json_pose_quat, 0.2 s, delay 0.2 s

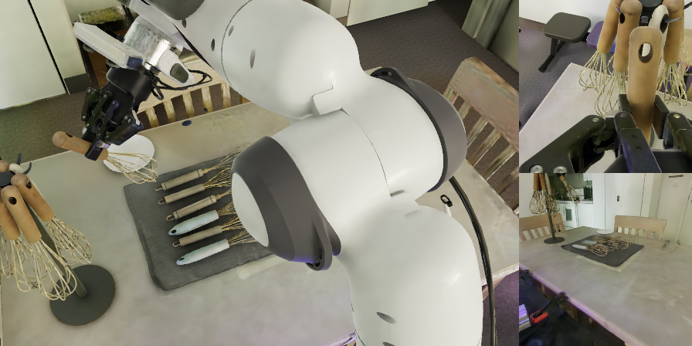R 558 275 392, -37 73 -57, 91 41 -7, 23. Camera -28 204 958, 59 -24 -77, -37 -93 0
{"arm": {"position": [0.558, 0.275, 0.392], "rotation": [0.405, -0.495, -0.735, -0.225], "gripper": 0.023}}

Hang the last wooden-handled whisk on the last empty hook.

{"arm": {"position": [0.547, 0.301, 0.395], "rotation": [0.412, -0.514, -0.720, -0.218], "gripper": 0.000}}
